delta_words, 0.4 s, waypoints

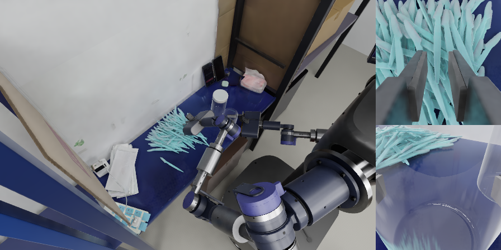R 224 1100 712, -93 27 26, 27 0 96, 84. L -12 1056 675, -49 76 43, 66 0 75, 17. Camera 1160, 0 84 54, 100 0 0

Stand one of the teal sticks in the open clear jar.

R right 1 down 2 away 1 tipnear 1 cw 1 tipright 1 close 4 L left 6 down 27 away 5 tipaway 0 close 1
